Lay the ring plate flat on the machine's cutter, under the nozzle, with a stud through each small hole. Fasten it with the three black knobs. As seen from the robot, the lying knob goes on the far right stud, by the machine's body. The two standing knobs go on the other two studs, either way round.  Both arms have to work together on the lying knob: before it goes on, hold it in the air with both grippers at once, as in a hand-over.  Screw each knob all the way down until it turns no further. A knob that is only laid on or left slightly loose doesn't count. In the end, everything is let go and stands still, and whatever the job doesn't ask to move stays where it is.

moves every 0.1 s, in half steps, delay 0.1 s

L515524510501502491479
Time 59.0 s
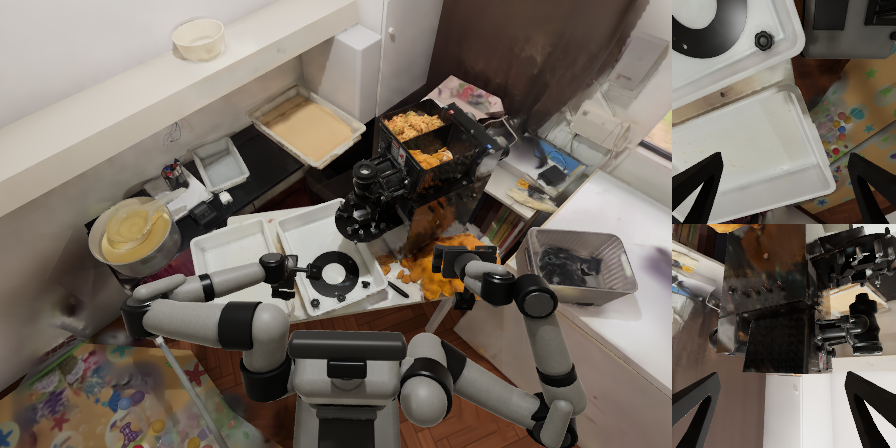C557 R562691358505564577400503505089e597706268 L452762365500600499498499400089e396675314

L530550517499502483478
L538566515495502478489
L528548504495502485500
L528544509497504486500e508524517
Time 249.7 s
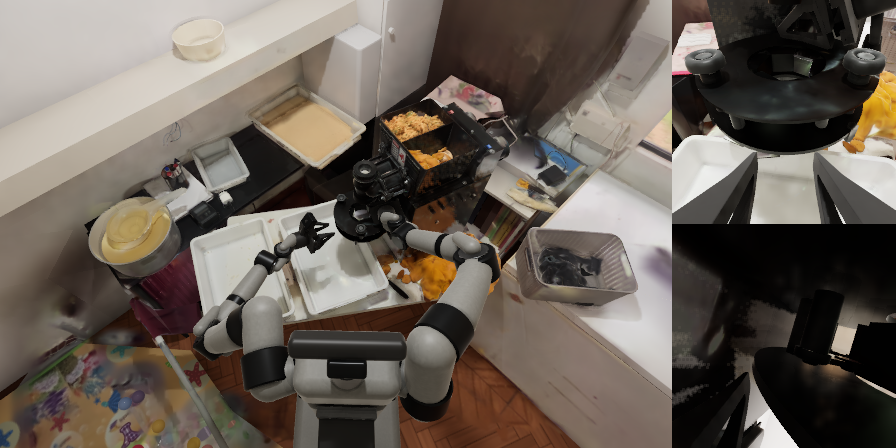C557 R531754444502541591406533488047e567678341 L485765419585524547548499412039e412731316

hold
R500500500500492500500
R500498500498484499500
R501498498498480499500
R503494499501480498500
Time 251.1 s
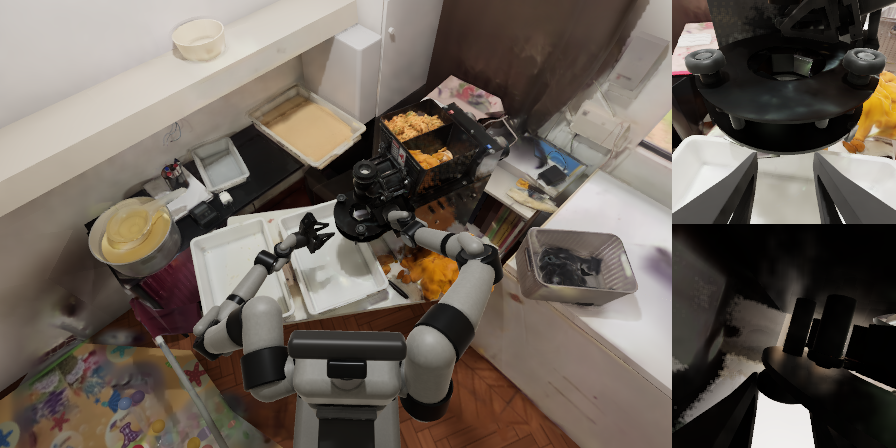C557 R530754444485542589410532469034e568678340 L485765419585524547548499412039e412731316

R503500499501514498490
R502502501500520500490
R501500503501524503490
R506502502502524501490
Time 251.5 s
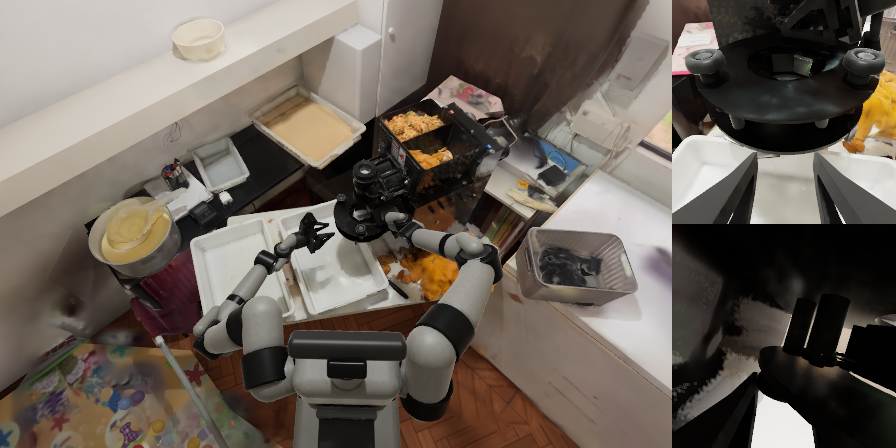C557 R530754444494541591408533479035e568678340 L485765419585524547548499412039e412731316

R503502502502524501490
R504500505502516501490
R504500505500508500490
R504498505
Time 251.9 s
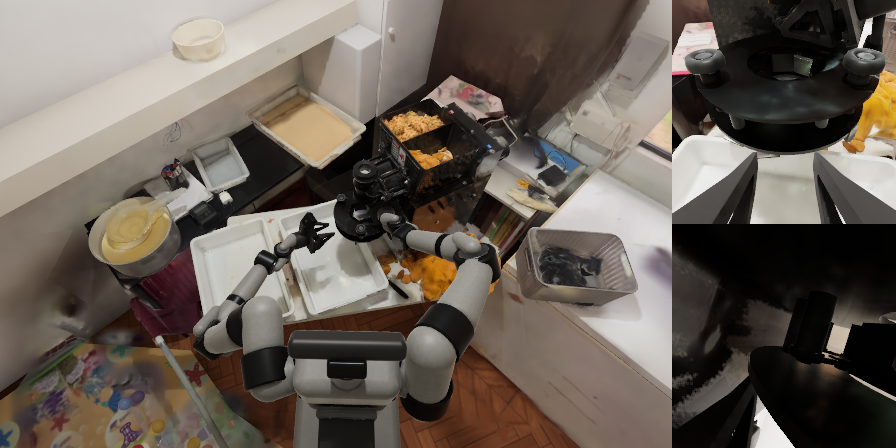C557 R530754443501540591407534486036e567678340 L485765419585524547548499412039e412731316

R504500505
R504500505501506503490
R504498505
R504500505
R504500505
R504500505
R504500505
R504500505
R504500505
R504500505
R504500505499506502514
R504500505499506502513
R502500504500504500509
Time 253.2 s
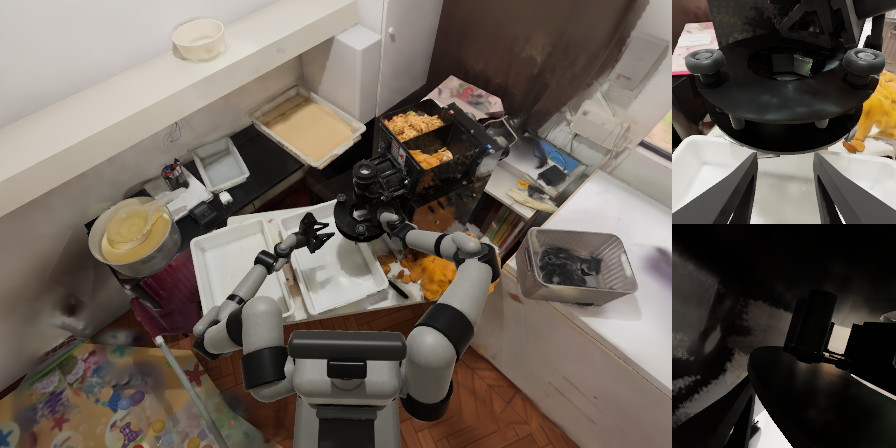C557 R530754444503540592406533488046e567678341 L485765419585524547548499412039e412731316

hold
hold
hold
R500498500499492502500
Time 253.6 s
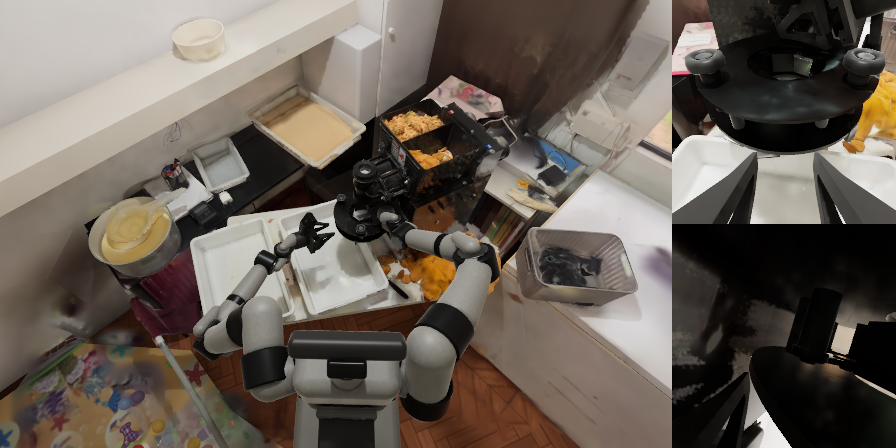C557 R531754444503541591406533489047e567678341 L485765419585524547548499412039e412731316

R500496500499484502500
R500494500500478500500
R508494503501480498500
R506494502501480498500
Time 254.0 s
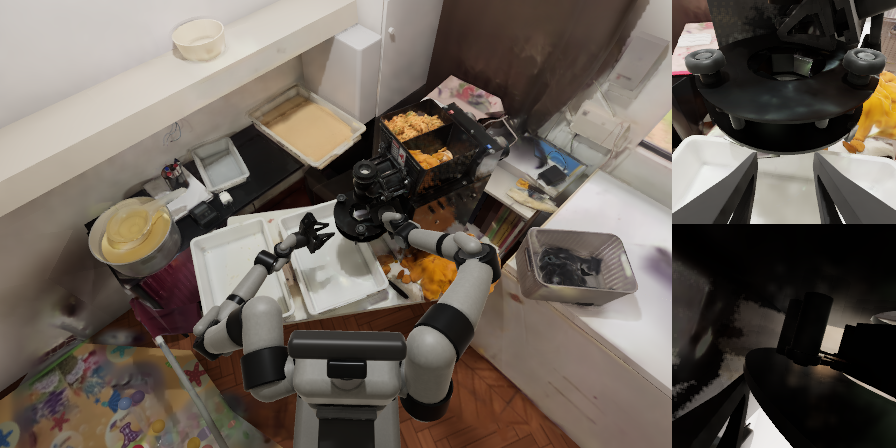C557 R530755444492542590408532477047e568678340 L485765419585524547548499412039e412731316

R502494501501478498500
R501494498501486498480
R503496499501496498480
R499498497500498500490
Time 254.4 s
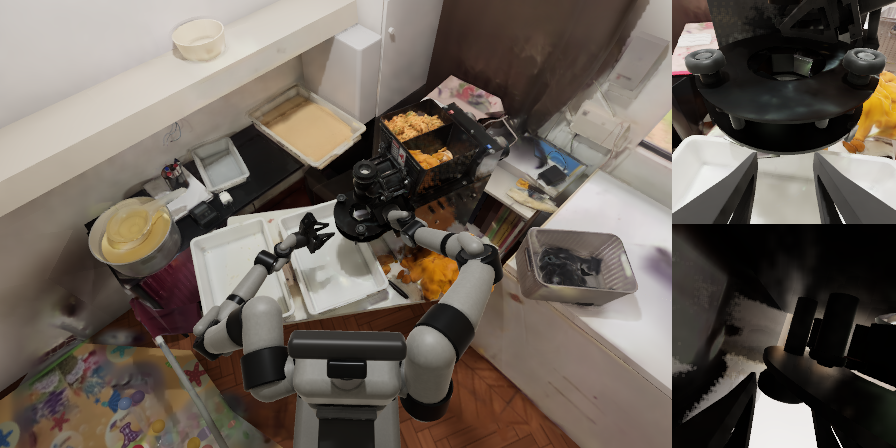C557 R530754444485542589410532470034e568678340 L485765419585524547548499412039e412731316

R499500497500498500493
R501498498501498498493
R501498498501498498493
R499500497500506500490
R501502498502514501490
R501502498503520499490
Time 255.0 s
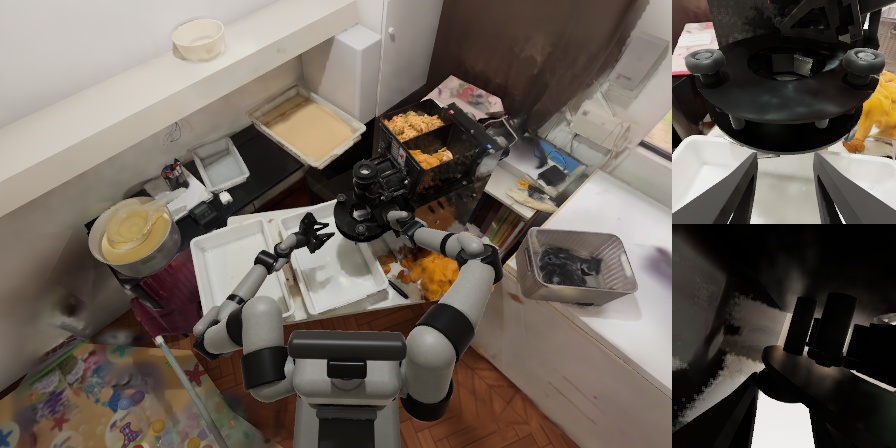C557 R530754444488542590410533472034e568678340 L485765419585524547548499412039e412731316

R502502501502522501490
R505500503502524501490
R505502503500524500490
R505500503500516500490
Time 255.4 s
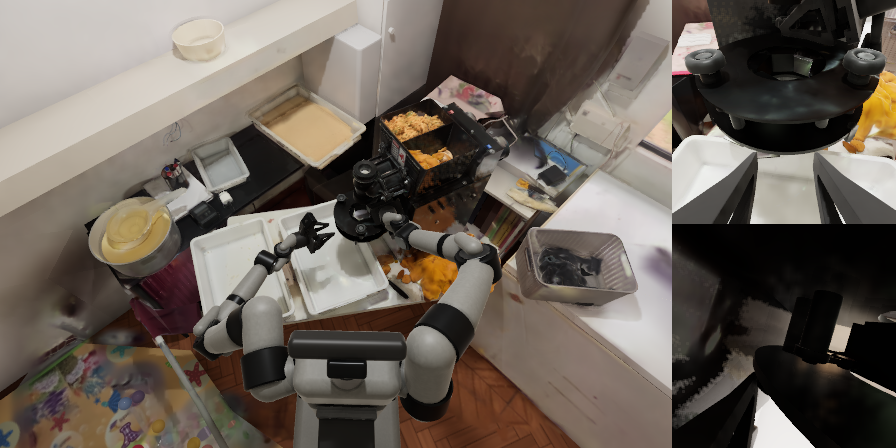C557 R530754444500541591407533485036e568678340 L485765419585524547548499412039e412731316

R504500505500508500490
R504500505
R505500503
R504500505
R505500503
R505500503
R504500505
R505500503
R505500503
R504500505
R504500505
R505500503
R505498503500506500514
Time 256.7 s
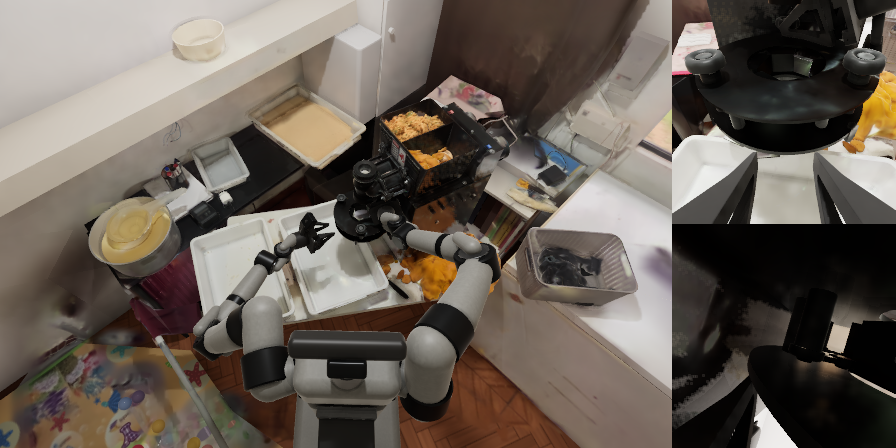C557 R530754444501541591407533486036e567678340 L485765419585524547548499412039e412731316

R504498505500506500513
R502496504500496500509
R499496502500488500500
R497494501500484500500
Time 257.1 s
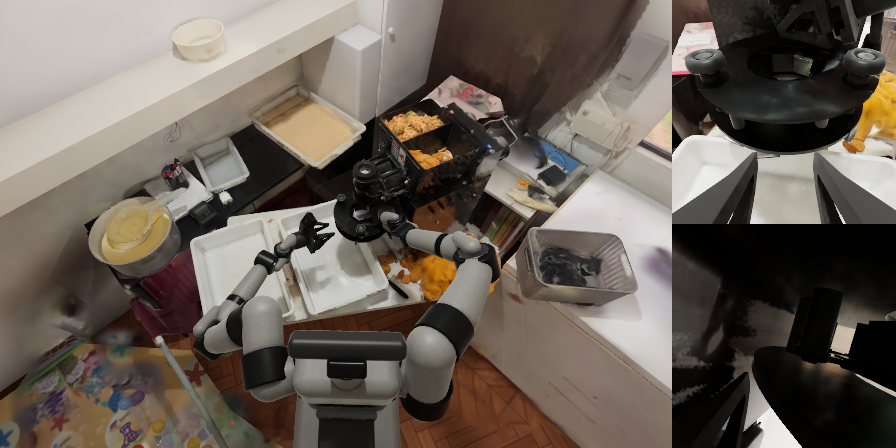C557 R530754444499542591407532485047e567678340 L485765419585524547548499412039e412731316

R502492501500484500500
R505494489501490498500
R505494477
R498492470
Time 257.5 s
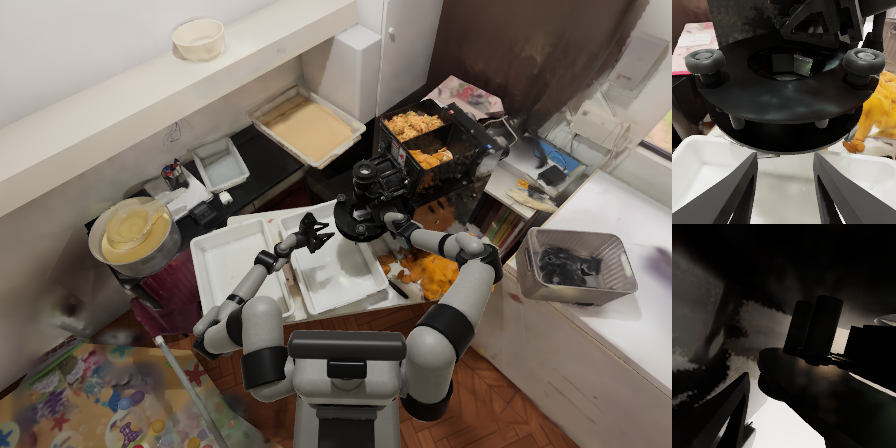C557 R531755441494543590408532478047e569677339 L485765419585524547548499412039e412731316

R496490473
R504486462
R509486446
R509488439
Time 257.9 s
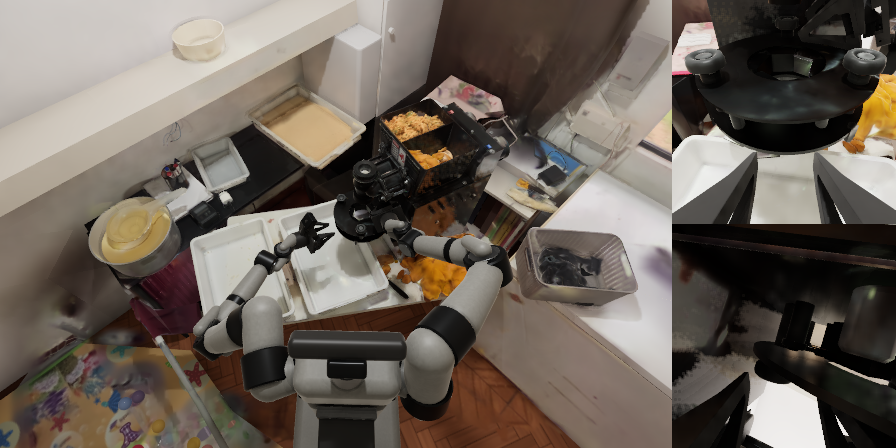C557 R530754433493543590408532477047e572673336 L485765419585524547548499412039e412731316

R510486449
R509484461
R504486479
R505490482
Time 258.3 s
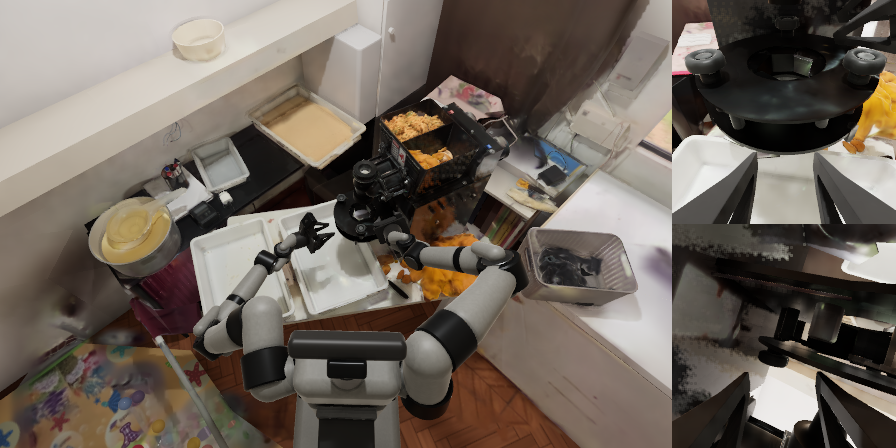C557 R532753424493543590408533478047e576669331 L485765419585524547548499412039e412731316

R502490479
R501492477
R502490482
R502490487
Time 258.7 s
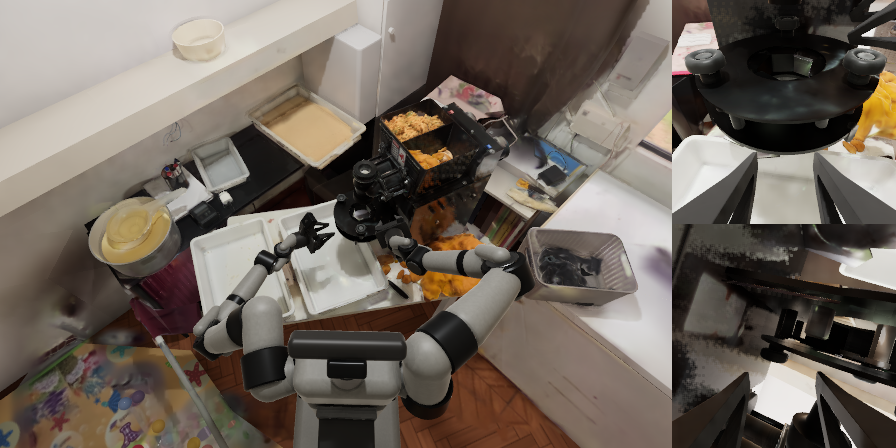C557 R533753420493542590408533478047e578668330 L485765419585524547548499412039e412731316

R502492487
R500492486
R500492486
R499492490
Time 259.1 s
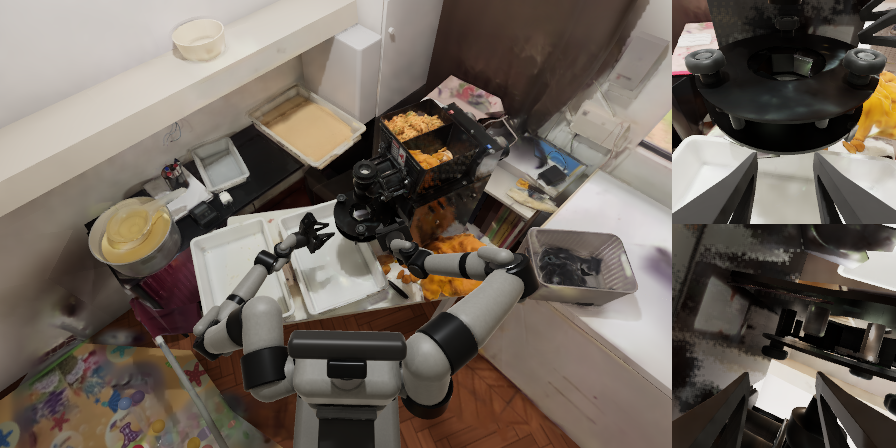C557 R533753417493542590408533478047e579667328 L485765419585524547548499412039e412731316

R499492497
R497492501
R497494501
R497494501
R497494501
R498496499
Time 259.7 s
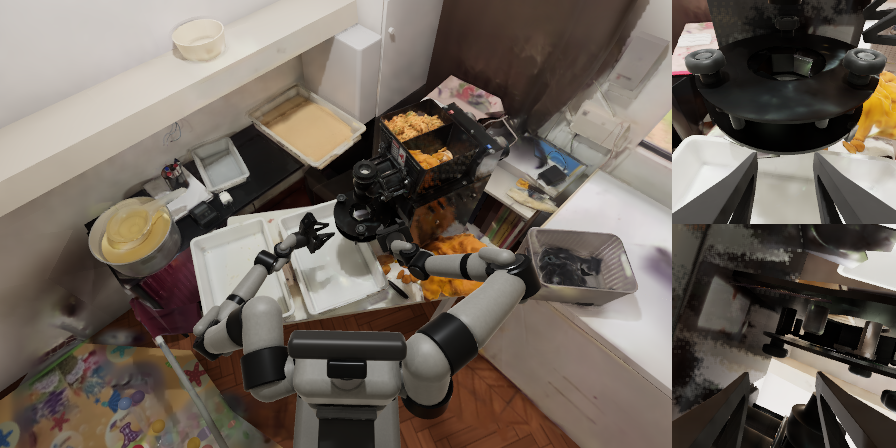C557 R533752417493542591408533478047e579667328 L485765419585524547548499412039e412731316

hold
hold
hold
hold
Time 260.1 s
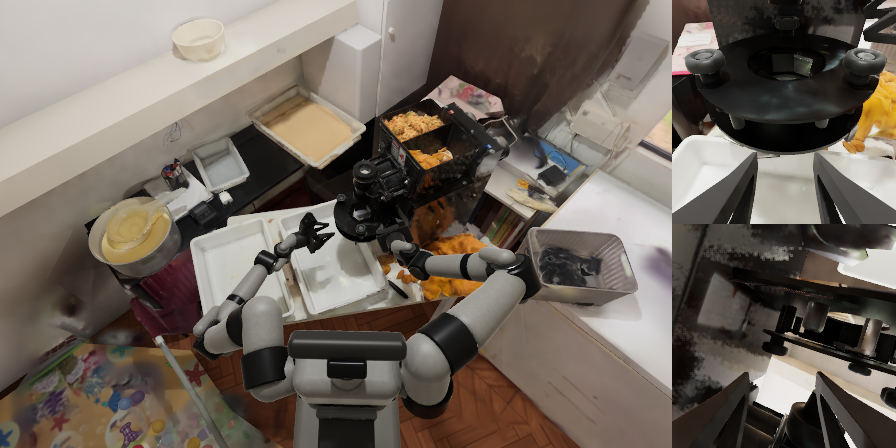C557 R533752417493542591408533478047e579666328 L485765419585524547548499412039e412731316

hold
hold
hold
hold
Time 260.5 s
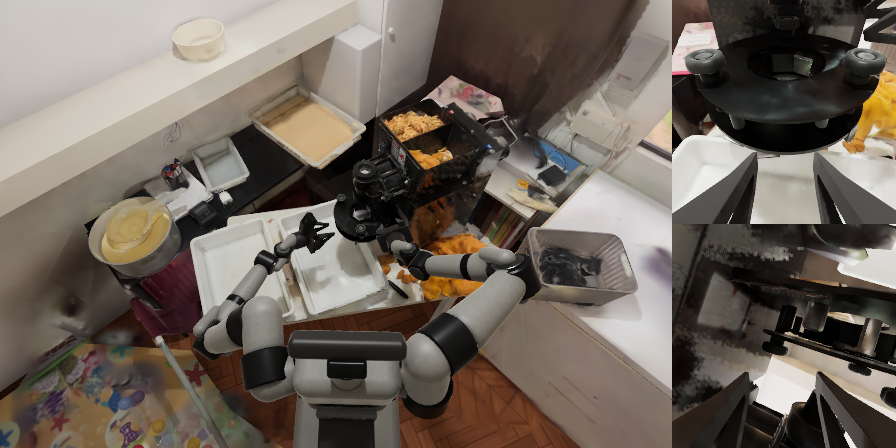C557 R533752417493542591408533478047e579666328 L485765419585524547548499412039e412731316

hold
hold
hold
hold
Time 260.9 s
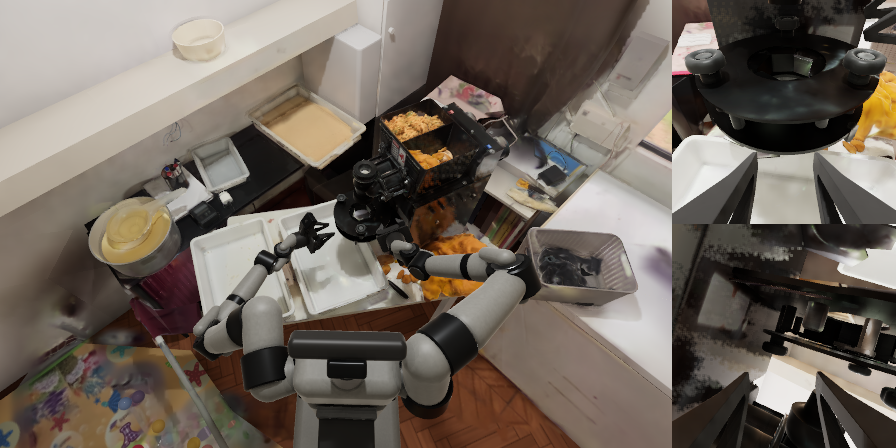C557 R533752417493542591408533478047e579666328 L485765419585524547548499412039e412731316

done
